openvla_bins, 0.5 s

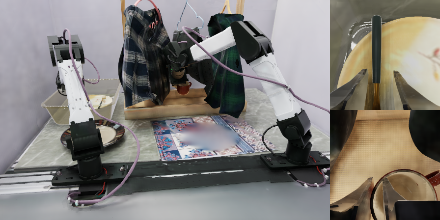R 60 -121 1086, 1 11 99, 99 -16 1, 13. L -429 -82 1155, -11 -4 99, 99 -5 10, 28. Camera 439, 0 -92 -39

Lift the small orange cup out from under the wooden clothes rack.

127 129 124 128 128 128 0 130 122 123 128 127 128 83
